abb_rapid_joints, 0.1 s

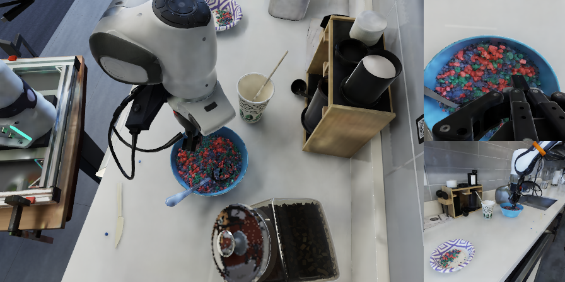R joints -16 5 -4 -132 -3 137 -5, 489 -180 77, -1 -3 -100, 24 97 -3, 3. Camera 512 -469 651, 2 45 -90, 100 -7 -1
MoveAbsJ [-16.0,4.6,-3.8,-131.8,-2.5,137.0,-4.8], vmax, fine, tool0;
g_MoveTo 2.8;

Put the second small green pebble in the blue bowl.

MoveAbsJ [-16.8,5.7,-4.0,-130.1,0.2,136.1,-8.9], vmax, fine, tool0;
g_MoveTo 0.2;
